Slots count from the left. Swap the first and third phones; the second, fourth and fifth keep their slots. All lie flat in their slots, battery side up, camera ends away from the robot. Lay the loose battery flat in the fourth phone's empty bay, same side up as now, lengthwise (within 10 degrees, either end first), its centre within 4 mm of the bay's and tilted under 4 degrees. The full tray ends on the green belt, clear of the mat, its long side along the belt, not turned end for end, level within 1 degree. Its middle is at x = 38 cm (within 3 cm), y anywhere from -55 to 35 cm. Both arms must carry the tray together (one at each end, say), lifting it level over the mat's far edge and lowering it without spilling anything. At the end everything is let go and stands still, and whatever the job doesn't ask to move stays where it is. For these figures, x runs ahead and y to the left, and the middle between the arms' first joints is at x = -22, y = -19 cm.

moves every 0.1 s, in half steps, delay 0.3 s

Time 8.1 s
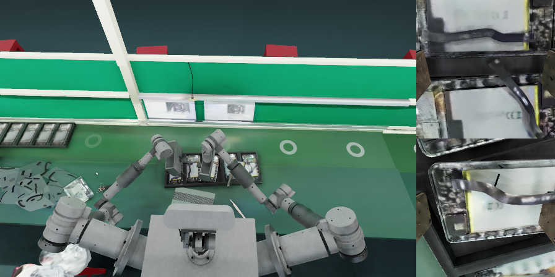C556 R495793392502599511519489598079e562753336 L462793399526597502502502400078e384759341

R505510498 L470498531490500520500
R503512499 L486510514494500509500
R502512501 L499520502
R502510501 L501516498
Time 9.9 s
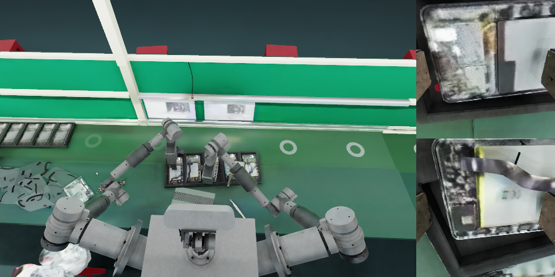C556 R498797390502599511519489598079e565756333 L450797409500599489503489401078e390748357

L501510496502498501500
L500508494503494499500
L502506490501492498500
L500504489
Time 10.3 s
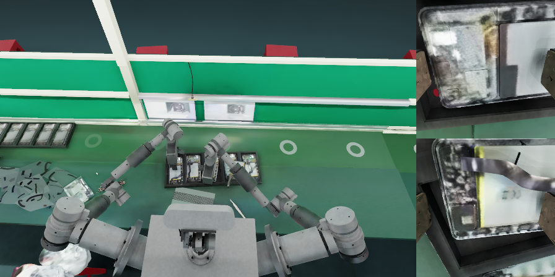C556 R498797390502599511519489598079e565756333 L451798410500599489504489401078e390749356

L500502489500496500500
L500500494
hold
hold
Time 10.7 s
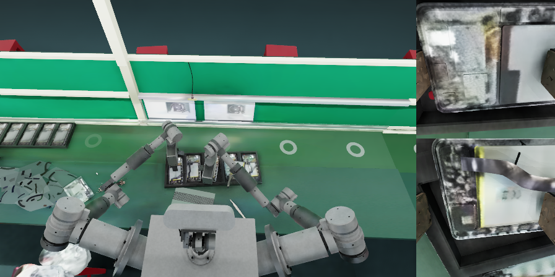C556 R498797390502599511519489598079e565756333 L451800409501600490508490401078e390750355

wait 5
L501498496
L504494495
L502486494497498501500
L501482496
L499476497
L494472498498496499500
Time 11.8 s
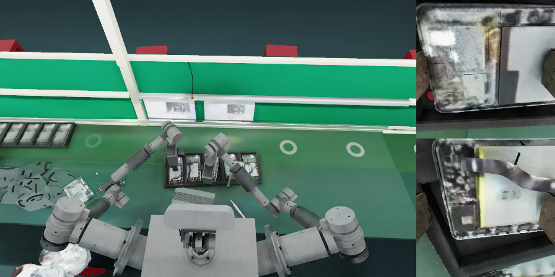C556 R498797390502599511519489598079e565756333 L451798409501600491509491401079e390750354

L491476496498492499500
L489480496500490500500
L484488496499488502500
L482496497497484501500
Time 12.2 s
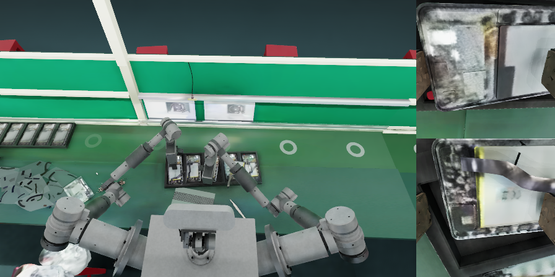C556 R498797389502599511519489598079e565756333 L450793408501599490512490401079e390749356

L484504498498484499500
L487512499500488500500
R499496502 L490516503500492500500
R499492502 L491518505498494499500
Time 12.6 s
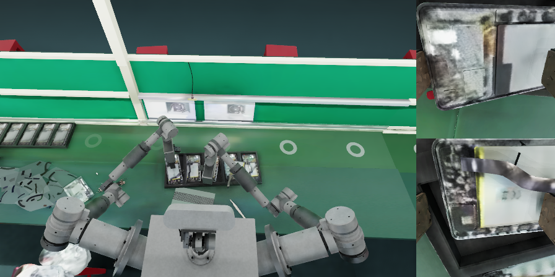C556 R498797389502599511519489598078e565756333 L447791408502599490522490403079e389750355

R498474499 L498510510
R497456497 L504502512
R497464501498520506500 L503488510
R500480506494542509500 L500478506500498500500
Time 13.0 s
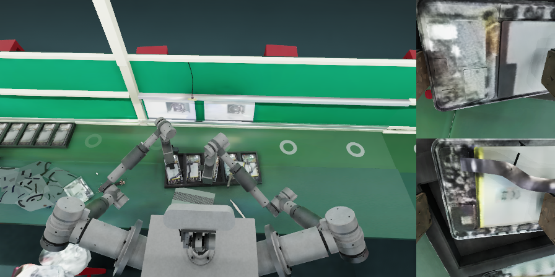C556 R498796390502599511519489598078e564755333 L445794409502599489527489404079e388751354

R502492507491556512500 L502480505505476504500
R503500508489564513500 L506484502507454509500
R503500508489566513500 L506490500508442512500
R501496509490566513500 L506494502510436513500
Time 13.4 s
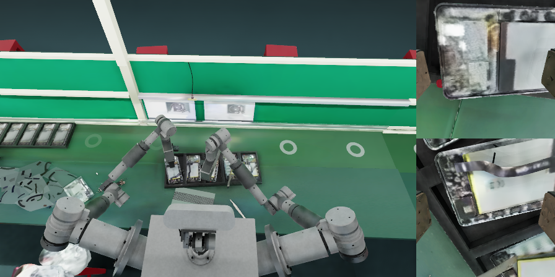C556 R498789391499600508541493591078e562754334 L445792410502599489532489406079e389750355

R501496509490566515500e497502492 L506496502510436513500
R503496510488566515500e501504492 L504498501507434514500
R504496510489564513500 L504496501507434514500
R503498510490566513500 L506494502510436513500
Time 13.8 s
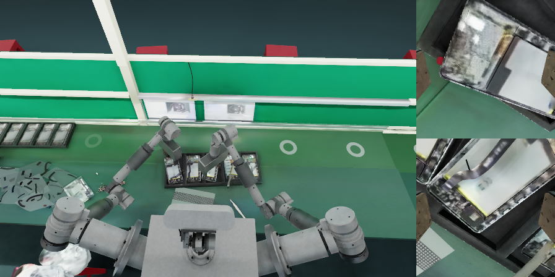C556 R499788392491600502581506558078e558754330 L446790411496600496571500430079e395752353

R502500507490564513500 L506494502510434513500
R503502508489560513500e506510485 L506494502509434514500
R498514499493536508500e518512492 L506494502510438513500
R497526492499512502500 L506496500508440512500
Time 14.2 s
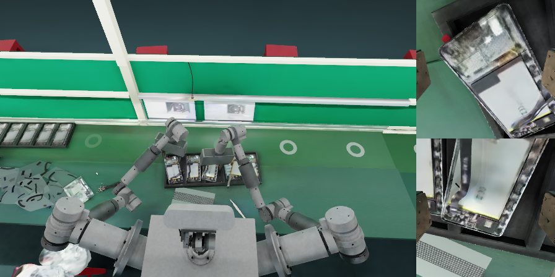C556 R500787395481598501598519510078e557755327 L447789412487599499596513476079e404752351

R494526489 L504512495505462509500
R495524491 L502526490503486503500
R498514495e522506509 L499528491
R499504497e528506517 L499524491
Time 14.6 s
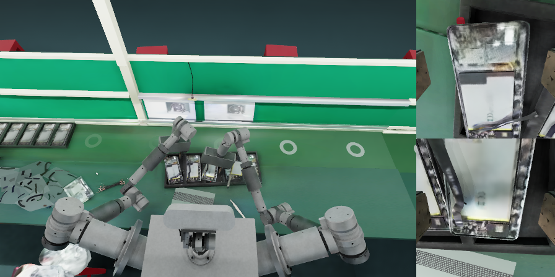C556 R499791395477597502596524486078e558757323 L448788412478597497595522522079e411751350

L500512496e487502499
Le489498506
hold
hold
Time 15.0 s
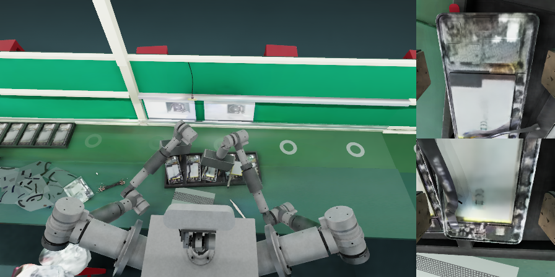C556 R499793393477597502596523486078e561758323 L448793410477597497594523526079e412753348

hold
R500502496499502502500 L500506496
R497506492499504504500 L500512494497500501500
R497512492 L498516495
R496516494e519506501 L499516497
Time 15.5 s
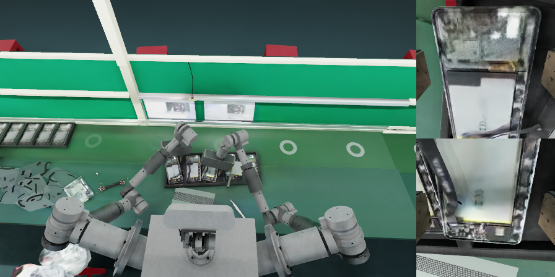C556 R499793394477597502596524486078e561758324 L448794410477597496594523526079e411753348

R497516497e523506507 L496512499
R500516500 L496510500
R497508503 L492504499
R492498503 L487498499e481500505
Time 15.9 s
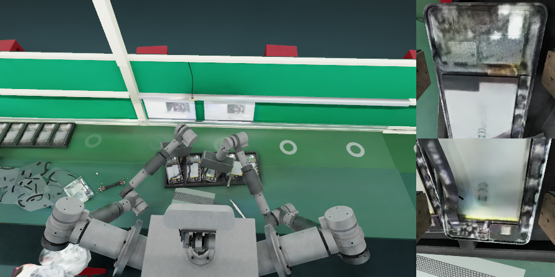C556 R497796392475597502596525484078e563759323 L447796409477597496594524526079e410754348

R493500502499500497500 L492502499501500496500e476504501
R494504500498500493500e506494522 L496506500504500491500
R496504499498500488500e506490528 L496508499503500488500
R499504502499500487500 L496508499503502488500
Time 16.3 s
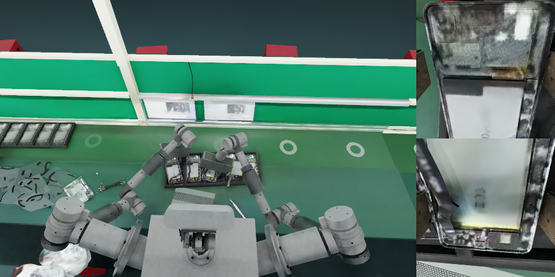C556 R497797392476597501596524484078e564759324 L446797409477597496594523526079e408754347

R497504501498500493500 L498504499500500494486
R498502499499500497500 L498502499501500498486
R500500500501500498487 L498500499500500500490
R500500500501500498487 L499502497500500500490
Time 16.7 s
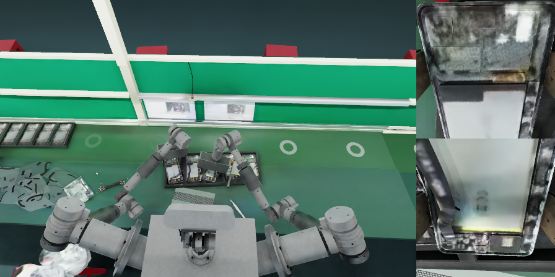C556 R496798392483598500597517483078e563757328 L446798409485599499596515525077e404757345

R498500499500500500490 L500500500500500500490
R500500500500500500490
R500500500500500500490
hold
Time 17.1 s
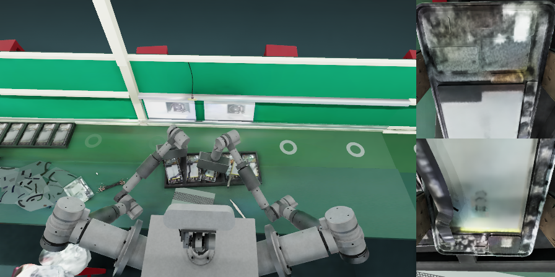C556 R496799392484599500597516483076e563757328 L446798409486599499596514526075e404757344

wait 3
R498492499 L499492502
R496482499 L499484502
R494470498 L497474503
R493464495 L496466505
R520472497501496498490 L519468501501504498490
R548482500500492496490e535504516 L542474497501506496490
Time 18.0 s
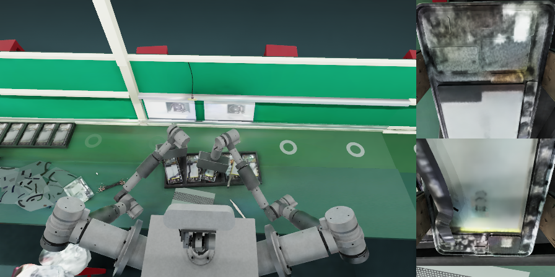C556 R495796392484599500597516483076e563757329 L445797409485599498595515526075e404756345

R577490502500490494490e551510514 L572480498502508494490
R595496503501488492490 L593484498503512493490
R601500501501488492490 L601486495503514493490
R603498502501488492490 L601486495505512493490
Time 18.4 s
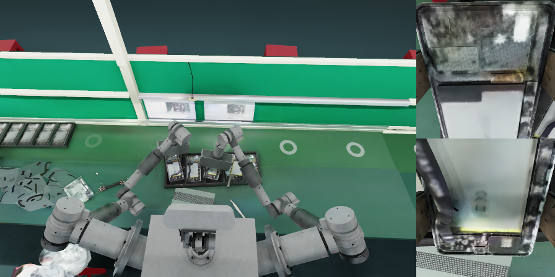C556 R502790391486599500598514487076e566756331 L450790409487599499596513523075e408754348

R603498502502488490490 L601484495506512491490
R603498502502488490490 L601484495504514491490e535470520
R591498504501490492490 L601486495503512493490e533464526
R580498504500492494490 L600484499505512493490
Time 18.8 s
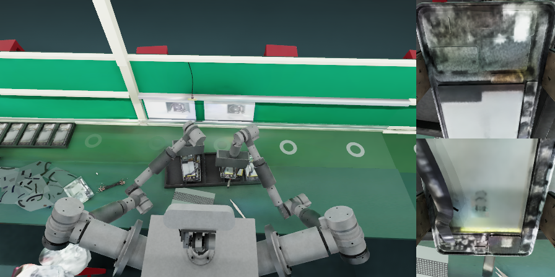C556 R523790392493600500600507497076e579759332 L472788409492600503599507514075e418750350

R549498502 L582490500504512495490
R519500501 L567496499502510494490
R504500500 L540508503
L517516507e495486517
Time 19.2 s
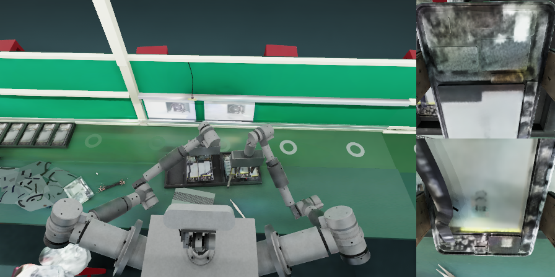C556 R541789392498600500600502504076e590760332 L493785408499600506600501505075e426743353

L506514507e486488520
L500508506
L500504504
hold
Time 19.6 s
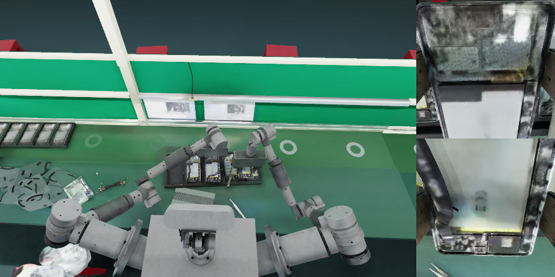C556 R543789392498600499600502504076e591761332 L501787408501600506600499501075e429740355

hold
hold
L502506501
L504514501
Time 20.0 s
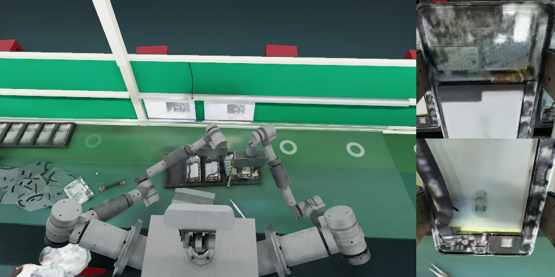C556 R543789392498600500600502504076e591761332 L500788409501600507600499502075e428739356

L504522506499498502490
L505526509e497488512
L505524509e494488515
L501520509
L498518506
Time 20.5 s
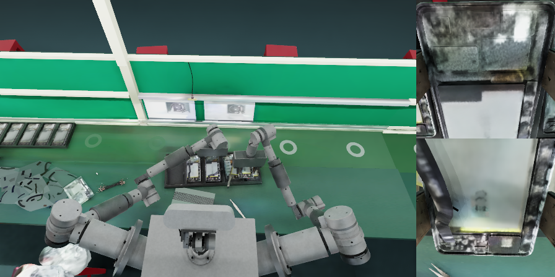C556 R543789392498600500600502504076e591761332 L501792409500600506600500503075e428739356

L499518502
L499512502
L499506502e493492512
L500502500498500499514e493492512
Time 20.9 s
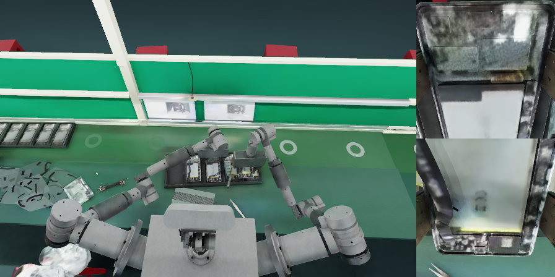C556 R543789392498600500600502504076e591761332 L502796411500600506600500503075e427738357

hold
hold
hold
hold
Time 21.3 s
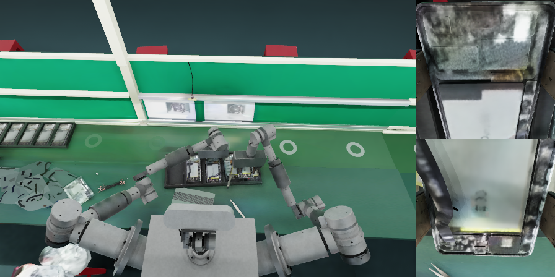C556 R543789392498600500600502504076e591761332 L502798411500600506600500502077e426738358

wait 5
L497486501
L497472501
R487502501 L481464499
R474502500 L462462493
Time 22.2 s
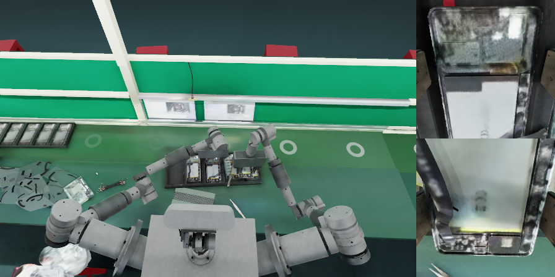C556 R543789392498600500600502504076e591761332 L502797411500600506600500502078e426738358

R441502496 L429476489497500501500
R415504492 L400488486e423536498
R403504489501498498490 L388496484496498500500
R399504490 L385500480
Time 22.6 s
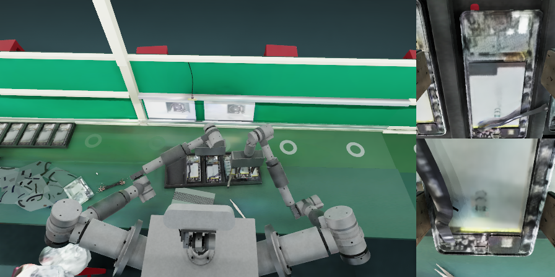C556 R538790392499600499600501505076e588760332 L496789410501600506600499502078e421739359

R396504491 L386498478496498500500
R396504491 L386498478
R395502488 L392498481497498501500
R395502488 L396498480495498502500
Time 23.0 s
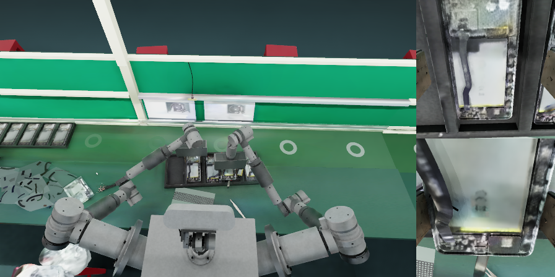C556 R518791390499600500600501505076e575757334 L473787406500600503600500502078e404747357

R413508491 L430498487e462518476
R429512493 L459500495e483512483
R461518495 L484500496
R489524496 L496502499
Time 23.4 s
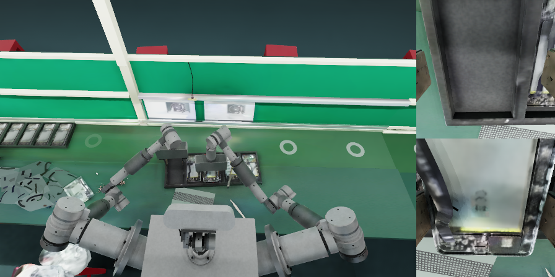C556 R496792388499600500600501506076e562753335 L451786402499600500600501504078e390752352

R498518499
R500512500
R500506500
hold
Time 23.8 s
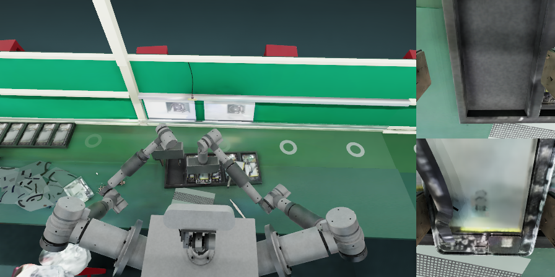C556 R489796387499600500600501506076e557751335 L448786402499600500600501504078e388754350

R500500500502500501514
hold
hold
hold
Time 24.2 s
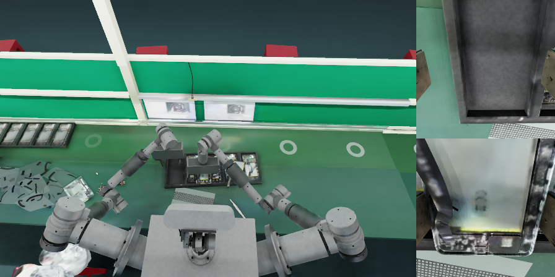C556 R489797387499600500600501506076e557751335 L448786402499600500600501504078e388754350

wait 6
R499488502
R499474502
R509464506501502498500
R518458509
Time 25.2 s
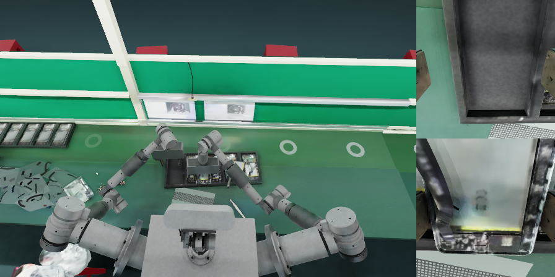C556 R489797387499600501600501506079e557751334 L448786402499600500600501504078e388754350

R548470519500508494488 L521500495
R575484528501514492488 L540500492499500497500
R589490535502518490500 L565498487500502496500
R596492536503520488500 L584498479500502494500
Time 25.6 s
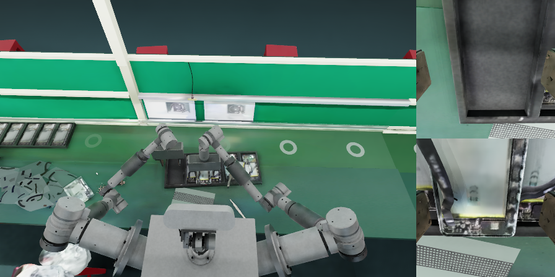C556 R492790389500600501600500504075e558750337 L448786402499600500600501504078e389754350

R597492537502520490500 L591498476500500494500
R597492538502518490500 L591500478500500494500
R594494535500518489500 L593500477500502494500
R590494534500518489500 L593498477500500494500
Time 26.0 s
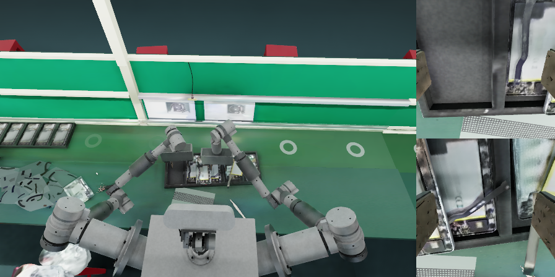C556 R511787396508600502599492491068e566751340 L462786398503600499600497503078e397753350

R566504524501514492500 L579502480
R542514514502508494500e512508492 L564508480501502496500
R519520501e500512483 L534520484
R501522492 L512530485
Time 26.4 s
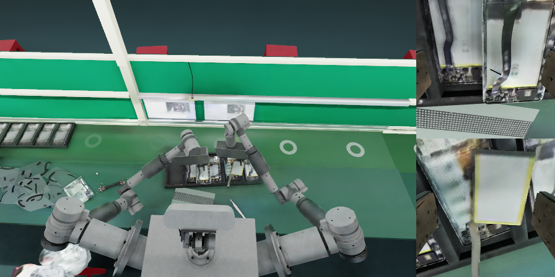C556 R530786403516599501596485478068e574751344 L482786393507600500600493504078e408752350

R497514492 L503524488
R501506498 L500516494
L501508498
hold
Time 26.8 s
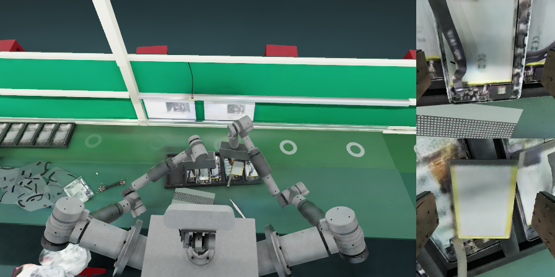C556 R534790403518598501595483475068e575753342 L489790390509600500600491502078e412753348

hold
hold
R500508496 L500504496498498499500
R500516494 L498510493
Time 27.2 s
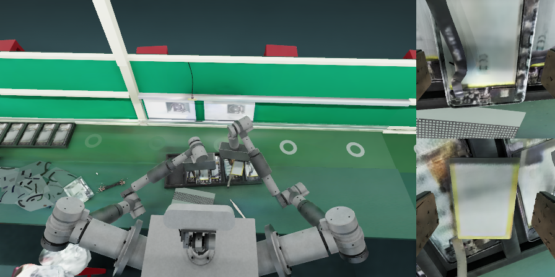C556 R534790403518598501595483475068e575753341 L489792390509600500600491503078e411753347

R501522492 L498514493498498499500
R502524490 L498518495
R503520493 L499516497
R501516496 L500514500e488496508
R503514499 L506506500e492492514
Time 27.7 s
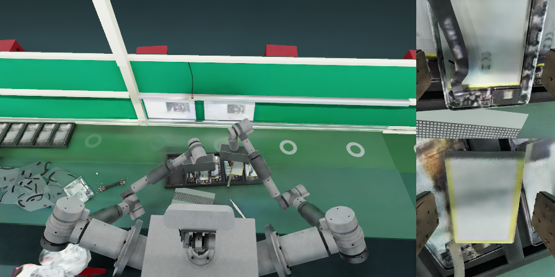C556 R534794402518598501595483475068e576755339 L488794389509600499600491504078e411754346

R504514500 L510498502
R504510500 L507500503499500504500
R504506501 L502504501499500508500
R502504501 L503504499500500511500
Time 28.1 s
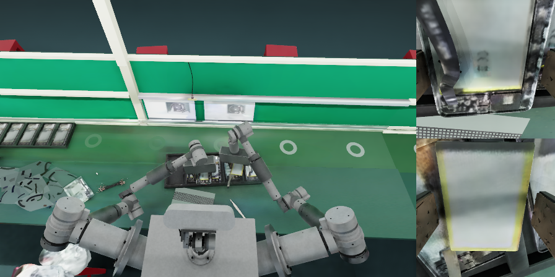C556 R535797401518598501595483475068e576756337 L489796388509600499599491504078e410754346

L503506499499500513500
R500500500502500501486 L502502501499500508500
R500500500502500501486 L502500501e498488516
R500500500500500500494 L500500500502500501487e493492512
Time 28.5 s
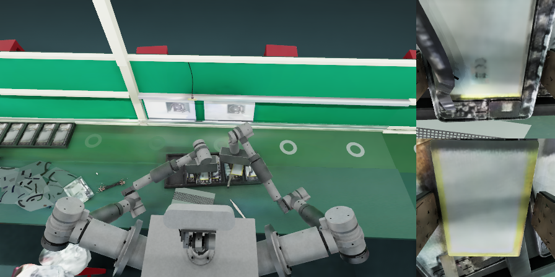C556 R535798401517598501595483475067e577756337 L489798389502600499600498505078e412752348

R500500500500500500495 L499500502502500501487
R500500500500500500495 L500500500500500500489
R500500500500500500505 L500500500500500500490
L500500500500500500490
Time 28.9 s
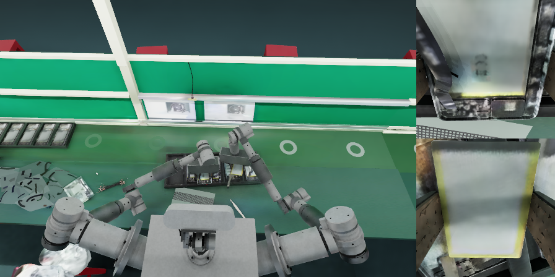C556 R535798401517598502596484475059e577757336 L490798388500600498600500504076e413750350

hold
hold
hold
hold
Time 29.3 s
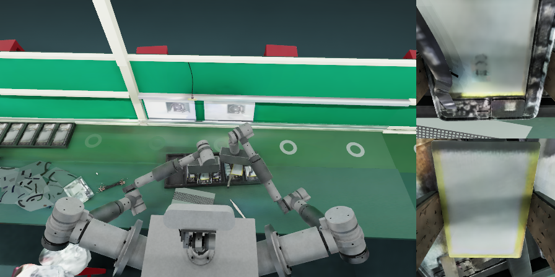C556 R535798401517598502596484475059e577756337 L490798388500600498600500504076e413750350

R499492502 L500492500
R499482502 L499482502
R498478499499498502500 L481476503
R496474500 L464474505497500501490
R490478503498488506500 L437480512
R483484506498478510500 L416488516496502500490
R481488505497476512500 L406494519
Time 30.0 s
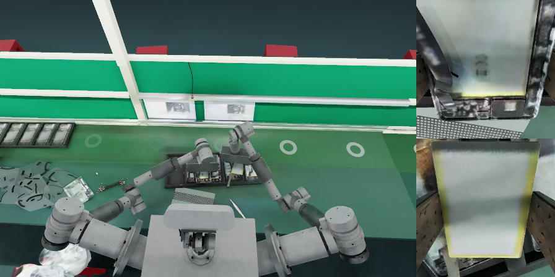C556 R535795401517599502596484475059e577756338 L488794388500600498600500504076e412750351

R480490503497474512500 L404492520496500500490
R480492503497474514500 L416496516
R480492503497474514500 L430502513497500501490
R485500500498480510500 L454508508
